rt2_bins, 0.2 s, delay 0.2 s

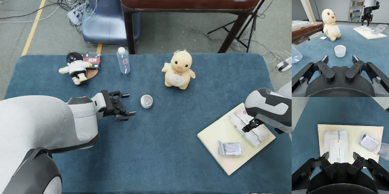R 432 -519 63, -13 4 -99, -52 85 11, 85. L 547 28 64, 30 -83 -47, -94 -34 0, 85. Camera 245 -33 851, 39 -1 -92, -2 -100 0

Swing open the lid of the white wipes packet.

0 128 127 128 114 121 129 0 128 128 128 128 128 128 0
